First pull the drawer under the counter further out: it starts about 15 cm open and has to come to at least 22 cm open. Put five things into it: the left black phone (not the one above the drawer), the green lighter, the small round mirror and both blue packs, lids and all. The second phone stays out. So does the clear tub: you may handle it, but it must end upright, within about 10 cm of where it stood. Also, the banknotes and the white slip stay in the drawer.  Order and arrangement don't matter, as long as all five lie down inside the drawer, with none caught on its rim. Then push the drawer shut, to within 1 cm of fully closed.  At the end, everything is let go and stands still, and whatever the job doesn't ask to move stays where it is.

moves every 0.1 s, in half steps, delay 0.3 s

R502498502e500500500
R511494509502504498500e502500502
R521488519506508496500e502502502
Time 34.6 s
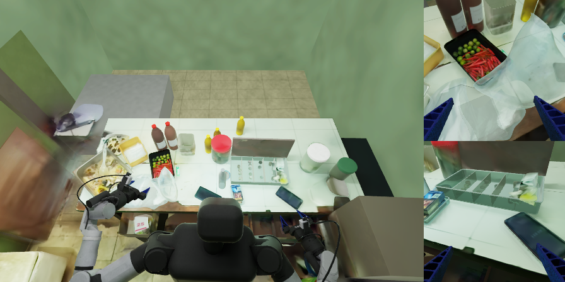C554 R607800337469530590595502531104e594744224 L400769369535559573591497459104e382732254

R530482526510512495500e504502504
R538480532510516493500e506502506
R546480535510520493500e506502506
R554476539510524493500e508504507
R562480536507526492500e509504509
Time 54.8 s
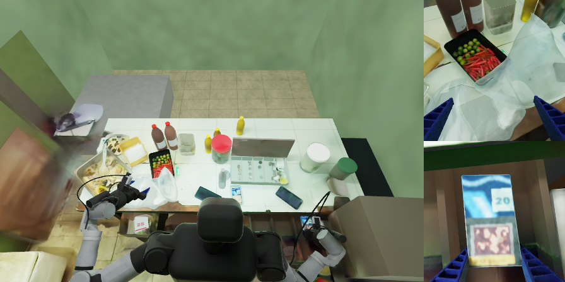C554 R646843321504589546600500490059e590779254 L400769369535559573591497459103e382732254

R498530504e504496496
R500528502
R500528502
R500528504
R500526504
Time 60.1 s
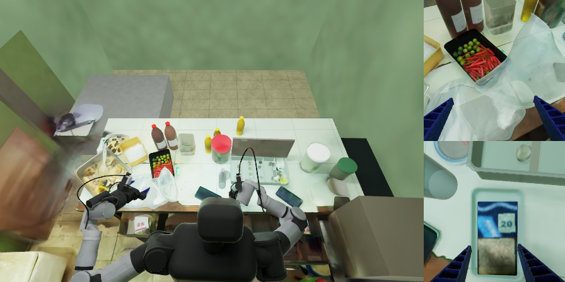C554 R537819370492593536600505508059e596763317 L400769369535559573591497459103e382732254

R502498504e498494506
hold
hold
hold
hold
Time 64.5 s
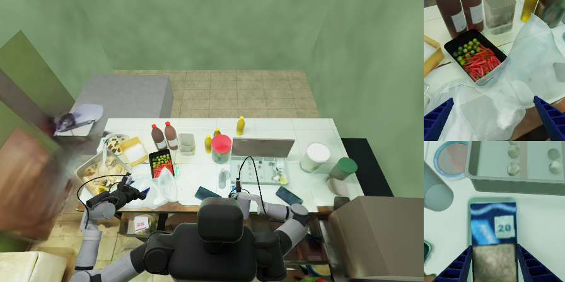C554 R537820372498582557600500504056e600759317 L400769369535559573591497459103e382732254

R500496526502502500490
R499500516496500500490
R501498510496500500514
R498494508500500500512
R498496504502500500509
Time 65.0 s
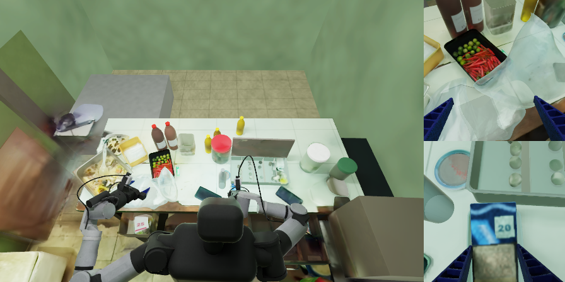C554 R537821377498581559600500504056e599759318 L400769369535559573591497459103e382732254

R498496502
R500496502
Re502492504
R499500512
R499506524
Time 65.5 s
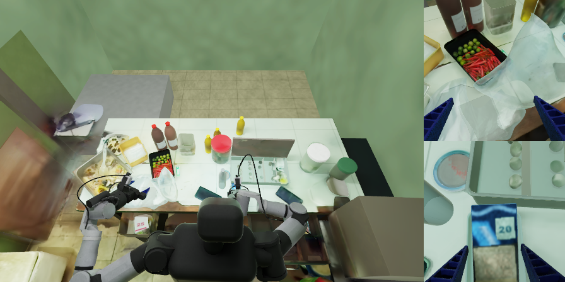C554 R537821377498581558600500504066e599758319 L400769369535559573591497459103e382732254

R500510528
R499508522
R499506510
R500506504
R500504500500500502475
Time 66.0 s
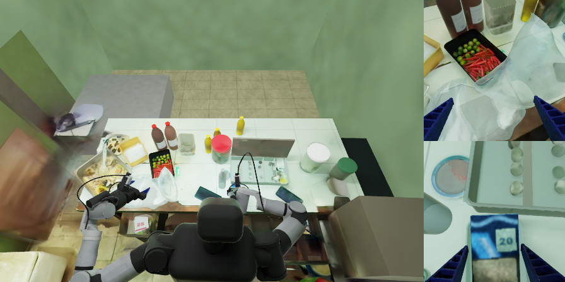C554 R537822381498581558600500504066e598758320 L400769369535559573591497459103e382732254

R500502500500500500475
R502500502500500500485
R500500502500500500486
R500500500500500500486
R502500500500500500486
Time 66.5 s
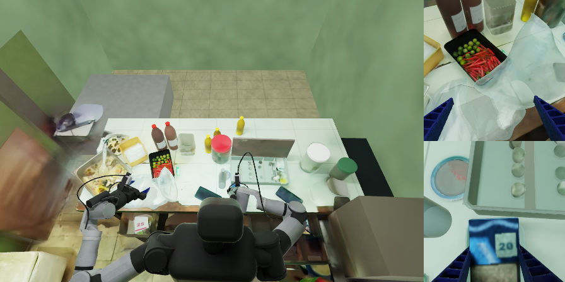C554 R537823382497581558600500505056e599757320 L400769369535559573591497459103e382732254

R500472492
R499444484
R525432480
R555442477
R570450472
R566450470
R566448472
R566448472
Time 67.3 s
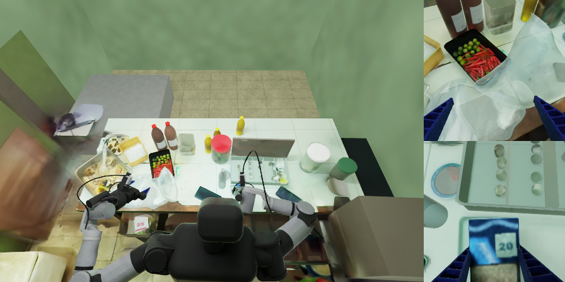C554 R545811377498581558600500504056e606749317 L400769369535559573591497459103e382732254

R539468484
R512488495
R496500498
hold
hold
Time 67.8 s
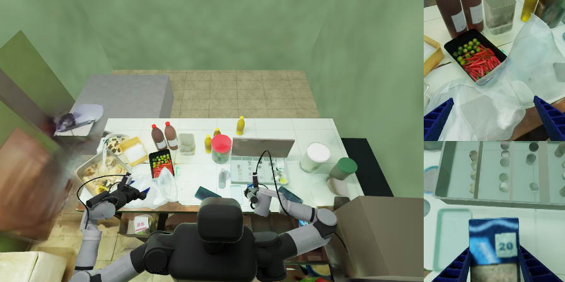C554 R559801371498581558600500504056e618734306 L400769369535559573591497459103e382732254

R494500498e498506500
R482502497500494502490e496520500
R470504494498488504490e492540498
R459506490496484506490e488560493
R455506487496484508490e481576487
R459506484497486510490e476588475
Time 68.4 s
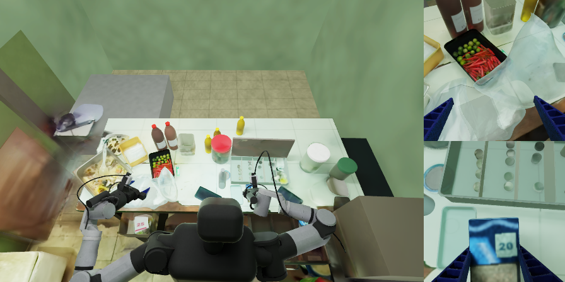C554 R556801371495581558600501508056e617738305 L400769369535559573591497459103e382732254

R469506482495488512490e470596462
R483510479495492512490e463602444
R507514478495498512490e456600429
R530520472493504512490e448592411
R552528461491510511490e442582399
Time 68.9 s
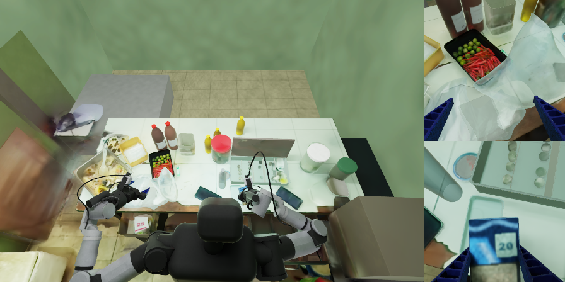C554 R546803367480582553597509522056e611758298 L400769369535559573591497459103e382732254

R569540448489514509490e435568392
R580546431486516507490e431554388
R585550419484518505490e429538392
R583550409484520503490e430524402
R572548405484518501490e437512414
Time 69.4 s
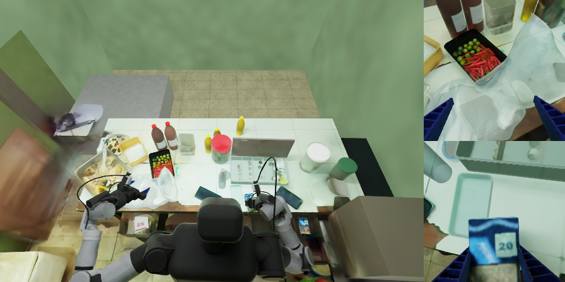C554 R557810357476584548597518518056e597779276 L400769369535559573591497459103e382732254

R557540412484516501490e446504433
R540528431488512501490e459502454
R523516456492508500490e474500474
R509506481e491500489
R502500496
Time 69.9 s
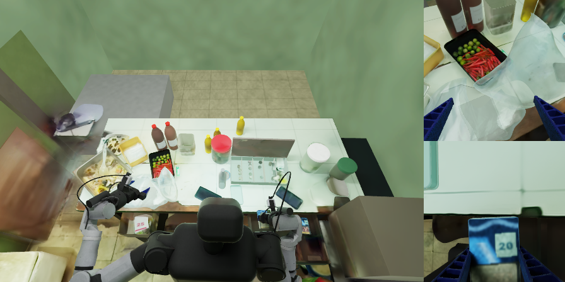C554 R574821336480590540598521502056e581784255 L400769369535559573591497459103e382732254

hold
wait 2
R500512500500500496490
R500524502500500492490
R496530504500498492490e517484479
R496530504500498492490e529476478
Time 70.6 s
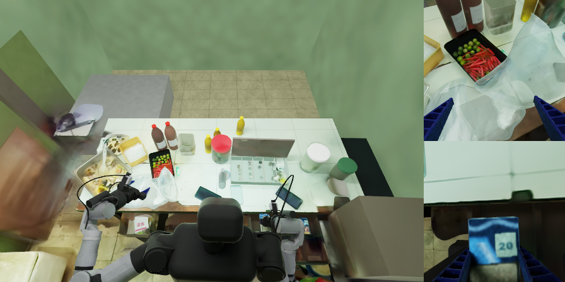C554 R577823332482591538598520499056e579784252 L400769369535559573591497459103e382732254

R500532498497498490490
R496522498
R496522502500500494490e513490491
R500528504500500492490e513488491
R498532500497498490490
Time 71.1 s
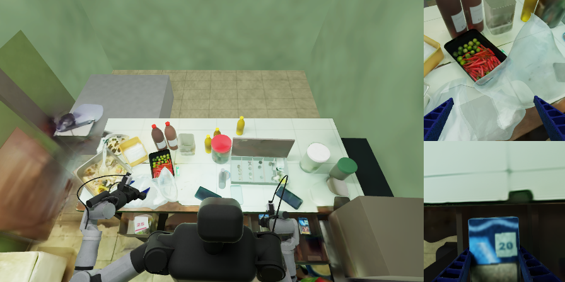C554 R577829333489592538599512499056e581781249 L400769369535559573591497459103e382732254

R498532502499500490490
R496532504500500492490
R496522500
R496522502500500498490
R498526504502500496490
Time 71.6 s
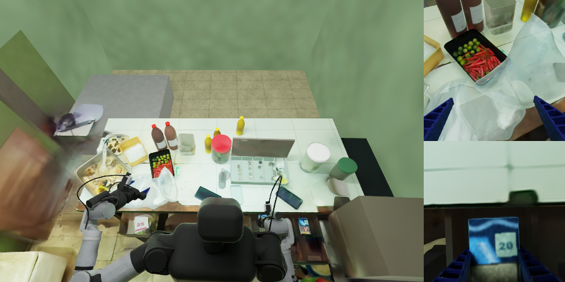C554 R577836334497593538600504499056e582781248 L400769369535559573591497459103e382732254

R496532500500500496490e498500498
R498524500e502500502
R500524500
R500528502
R498532502
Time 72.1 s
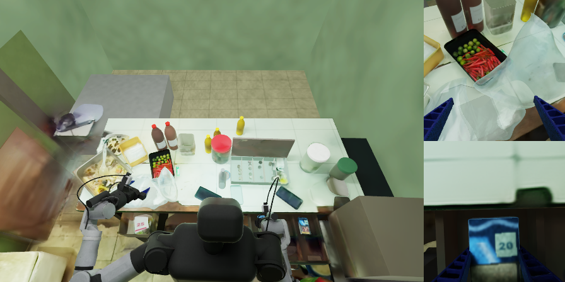C554 R577842334500593538600501499056e580781247 L400769369535559573591497459103e382732254

R498532502
R498532502
R498530502
R498530502
R498528502
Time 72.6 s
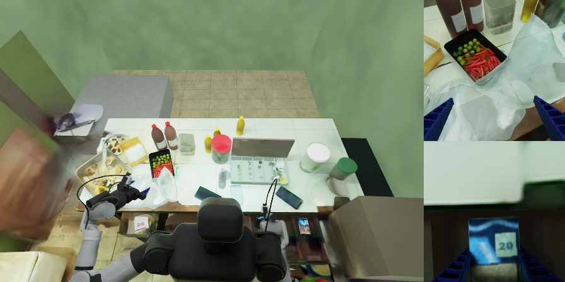C554 R577849335500593538600501499056e579781247 L400769369535559573591497459103e382732254

R496522502e508500506
R498516502e510498505
R500508502500498498514
R500504500500500498511
R498500500500500500508
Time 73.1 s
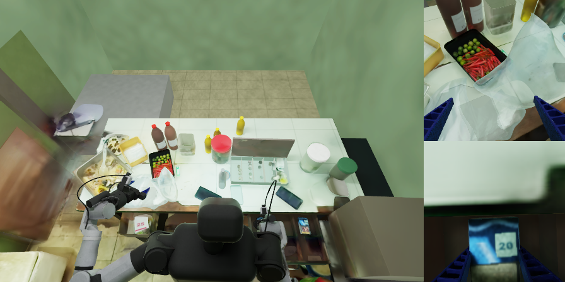C554 R577855335500593538600501499056e578782248 L400769369535559573591497459103e382732254

hold
hold
hold
R500472498
R500444496
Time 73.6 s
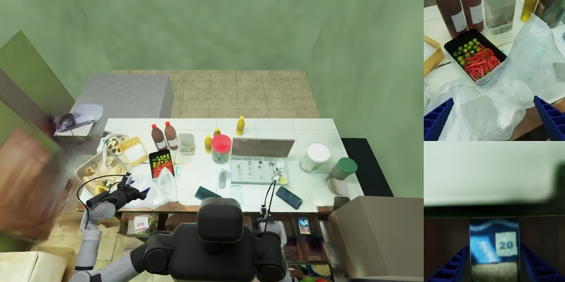C554 R577856335500593538600500499066e579782248 L400769369535559573591497459103e382732254

R502430498
R502430498
R500410500496484496529
R498390504494468494529
R501424512500478494517
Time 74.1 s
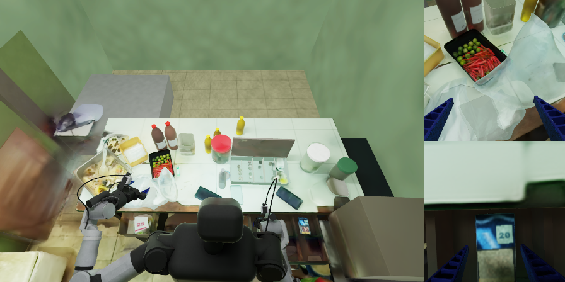C554 R577846334500593537600501499066e582781248 L400769369535559573591497459103e382732254

R504474508502494496500e523492515
Re510494501
hold
hold
hold
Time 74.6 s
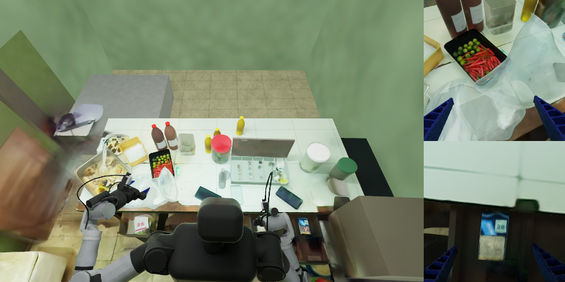C554 R577830334498594534599498512094e590779254 L400769369535559573591497459103e382732254

R489496509502498504500e500502508
R466484532507496510500e504510528
R435464558511492515500e505516554
R408444576513486521500e505522580
R389426583518480525500e504520598
R379412580518476525500e501514608
